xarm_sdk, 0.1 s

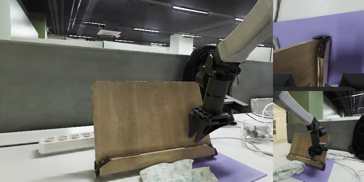R 423 -75 84, 24 -2 -97, -97 3 -24, 28. Camera -9 322 281, 91 -41 -10, -40 -91 3
arm.set_servo_cartesian([423.0, -75.5, 84.5, -166.3, -0.9, -92.1])
arm.set_gripper_position(316)

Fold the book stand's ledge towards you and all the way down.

arm.set_servo_cartesian([421.4, -74.1, 79.3, -167.1, -0.4, -92.1])
arm.set_gripper_position(317)
